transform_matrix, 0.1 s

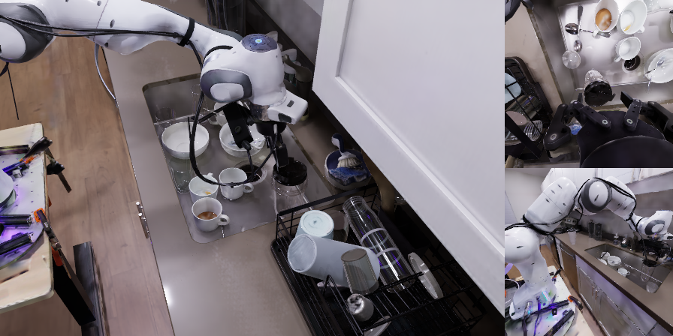R 744 -269 73, 15 -2 -99, 11 99 0, 88. Camera 404 -938 805, 26 65 -72, 93 -38 0
matrix: -0.984 0.105 0.146 0.744 0.104 0.994 -0.018 -0.269 -0.147 -0.003 -0.989 0.073; gripper: 0.088

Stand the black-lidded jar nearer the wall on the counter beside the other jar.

matrix: -0.984 0.103 0.148 0.745 0.101 0.995 -0.019 -0.269 -0.149 -0.004 -0.989 0.064
